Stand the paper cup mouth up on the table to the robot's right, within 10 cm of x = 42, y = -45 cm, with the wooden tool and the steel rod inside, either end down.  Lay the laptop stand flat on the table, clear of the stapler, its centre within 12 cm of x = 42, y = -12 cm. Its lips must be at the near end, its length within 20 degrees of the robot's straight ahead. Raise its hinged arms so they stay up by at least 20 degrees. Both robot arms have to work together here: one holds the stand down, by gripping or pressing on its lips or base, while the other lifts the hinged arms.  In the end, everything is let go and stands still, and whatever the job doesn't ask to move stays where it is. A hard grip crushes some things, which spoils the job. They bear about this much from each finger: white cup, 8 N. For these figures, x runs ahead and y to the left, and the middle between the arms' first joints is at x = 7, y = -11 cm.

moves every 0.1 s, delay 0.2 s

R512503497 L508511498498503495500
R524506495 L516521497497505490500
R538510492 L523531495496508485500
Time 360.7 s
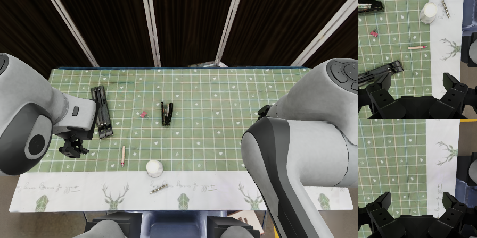C569 R560638285501600500494500400085e554556167 L435640291501600500493500400085e428556174

R548514489 L525539494495509483500
R552517487 L525542494494509483500
R537514490 L518532496496506488500
R536515490 L518531497496506488500
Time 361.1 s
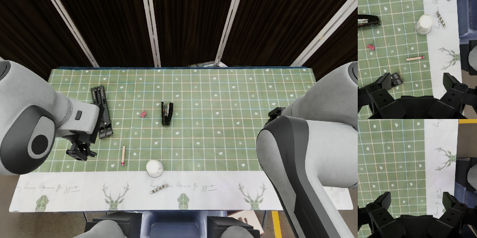C569 R571640283500600499493499400085e554556167 L442648289515599495485497401085e426555176

R537515491 L520531496496507486500
R544517490 L523534495496508484500
R535514492 L517529496496506488500
R537515491 L517531496496507488500
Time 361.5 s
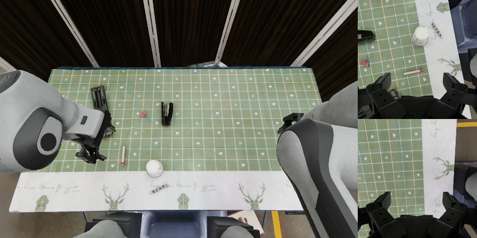C569 R582643281500600499493499400085e554556167 L448655288527596490479496402085e423553182

R539515491 L519532496496507487500
R545517489 L522535495496508485500
R535515491 L516529496496506488500
R536515491 L516531495496506488500
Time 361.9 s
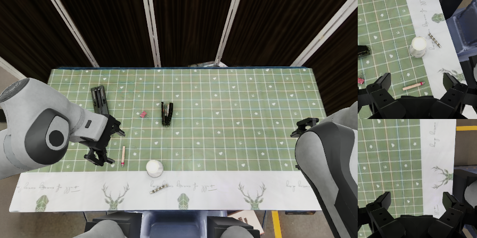C569 R592646278500600499493499400085e554555168 L453663286538591484472495404085e421551189

R538515491 L518533495496507487500
R544516490 L521536494496508485500
R535513492 L515531496497506490500
R538513492 L514533495496506490500
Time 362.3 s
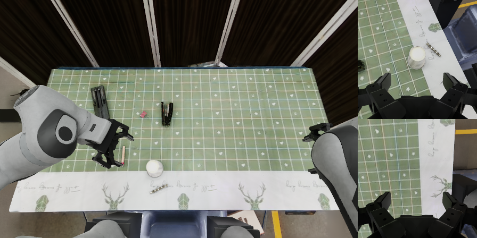C569 R603649275500600500493499400085e555554170 L459670284549584478465496407085e421549199

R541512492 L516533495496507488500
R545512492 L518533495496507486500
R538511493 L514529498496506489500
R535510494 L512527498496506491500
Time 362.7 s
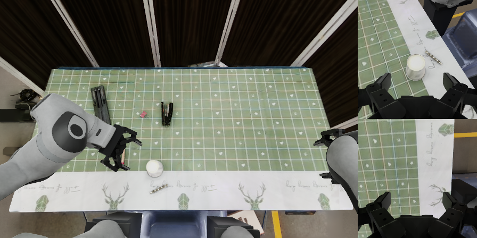C569 R613653273499600500493500400085e556553174 L464678281557578472459498409085e423548210

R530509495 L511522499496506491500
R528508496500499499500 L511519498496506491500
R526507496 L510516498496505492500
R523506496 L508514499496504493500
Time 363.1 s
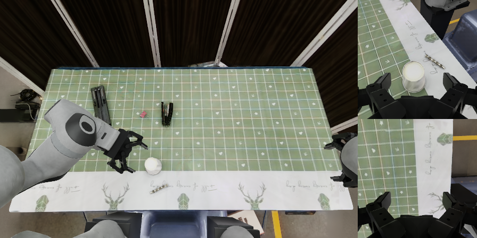C569 R621655271499600500493500400085e558551177 L468684280561572467454499411085e428548221

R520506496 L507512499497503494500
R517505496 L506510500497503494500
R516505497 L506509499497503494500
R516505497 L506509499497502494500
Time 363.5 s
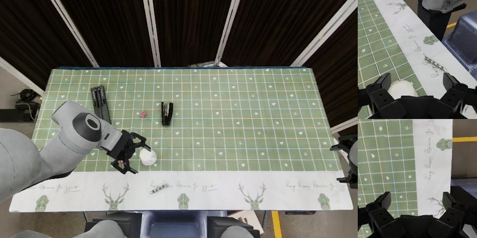C569 R625656270499600500493500400085e559551180 L469687279563569464451499413085e431549228

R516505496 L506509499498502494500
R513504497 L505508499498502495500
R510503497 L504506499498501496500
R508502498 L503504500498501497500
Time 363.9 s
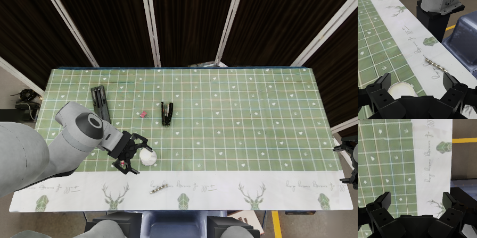C569 R628657270499600500493500400085e560550182 L471689278564567463450500414085e432550231

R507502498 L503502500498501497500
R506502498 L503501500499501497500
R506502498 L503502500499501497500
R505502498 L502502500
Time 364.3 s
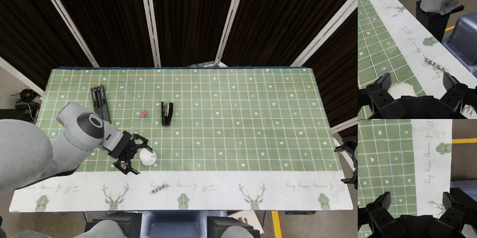C569 R629657270499600500493500400085e560550182 L471690278565566462449500414085e433551233

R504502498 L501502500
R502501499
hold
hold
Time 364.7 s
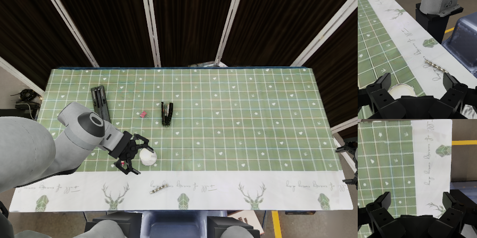C569 R630657269500600500494500400085e560550183 L471690278566564461449500414085e434551234

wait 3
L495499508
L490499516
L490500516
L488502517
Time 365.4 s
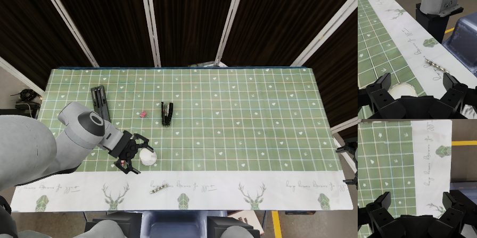C569 R630657269500600500494500400085e560550183 L471690280566564461449501414085e434552235

L487503516
L486504515
L486504513
L486503510
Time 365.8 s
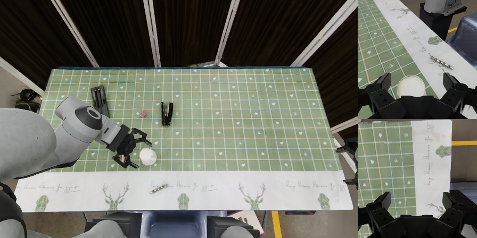C569 R630657269500600500494500400085e560550183 L469689285567564463450502413085e435553238

L487503508
L488502507
L489502507
L489502507
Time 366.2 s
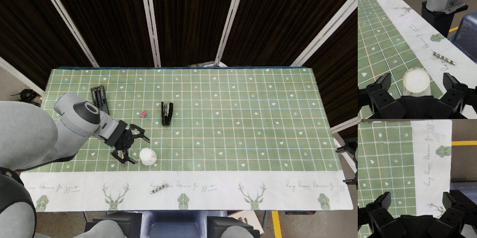C569 R630657269500600500494500400085e560550183 L467690289567564463450501413085e435554241

L490502504
L491502502
L492502499
L493501498
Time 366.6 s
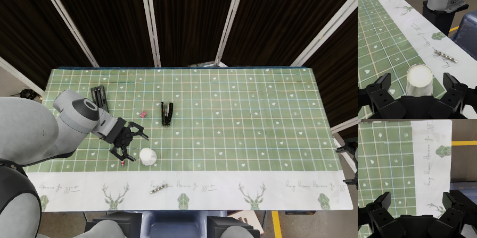C569 R630657269500600500494500400085e560550183 L466690291567564463450501413085e436554242

L494501498
L494501498
L495501499
L497501499
